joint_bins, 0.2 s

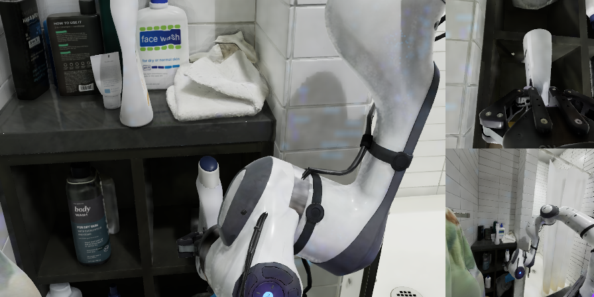R joints 6 57 31 -118 -140 110 150, 570 293 96, 88 -11 -46, 11 99 -2, 15. Camera -39 474 599, 84 -28 -47, -31 -95 0

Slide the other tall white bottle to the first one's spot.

118 130 134 126 128 122 126 0
